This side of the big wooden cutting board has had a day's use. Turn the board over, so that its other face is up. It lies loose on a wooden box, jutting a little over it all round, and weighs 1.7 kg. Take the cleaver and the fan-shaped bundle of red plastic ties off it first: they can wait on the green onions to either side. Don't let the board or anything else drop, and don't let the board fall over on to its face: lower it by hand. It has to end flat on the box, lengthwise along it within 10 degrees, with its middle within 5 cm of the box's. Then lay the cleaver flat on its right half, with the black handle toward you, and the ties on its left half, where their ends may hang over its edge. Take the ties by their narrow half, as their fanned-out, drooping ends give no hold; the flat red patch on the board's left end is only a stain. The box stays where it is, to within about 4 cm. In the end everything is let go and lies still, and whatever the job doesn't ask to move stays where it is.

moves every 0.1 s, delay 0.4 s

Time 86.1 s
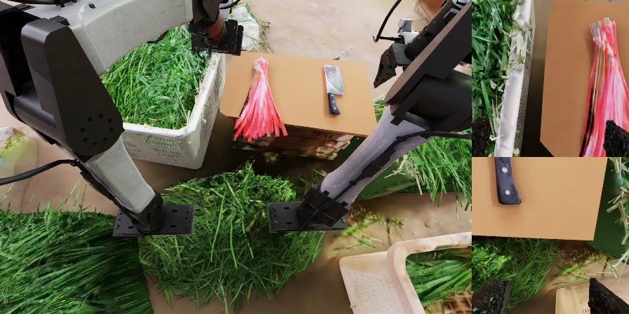C564 R607596349501600507599500487060 L493588378507577563599501487080

hold
R501502501
R501502501
R501502501
R501502501
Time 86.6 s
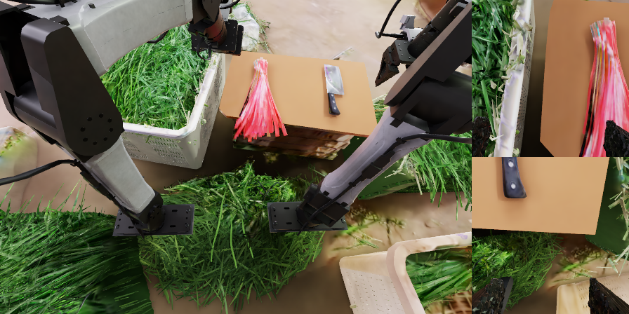C564 R605593348500600507599501488060 L493588378507577563599501487080

R501502501
R501502501
R501502501
R501502501
R501502501
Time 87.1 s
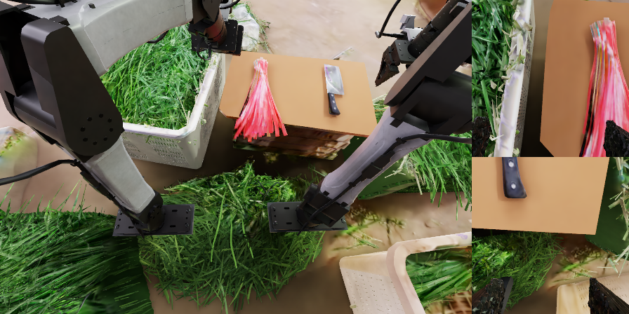C564 R605593348500600507599501488060 L493588378507577563599501487080

R500502501
R500502501
R501502501
R501502501
R501502501
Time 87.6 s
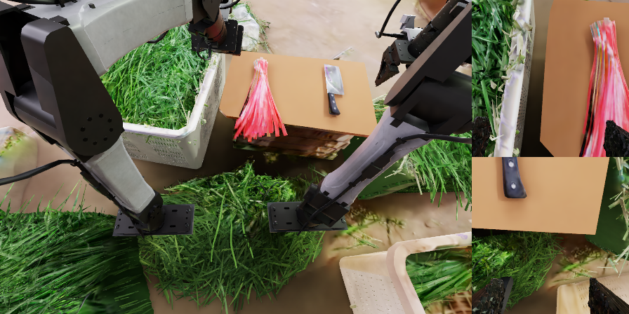C564 R605593348500600507599501488060 L493588378507577563599501487080

R501502501
R501502501
hold
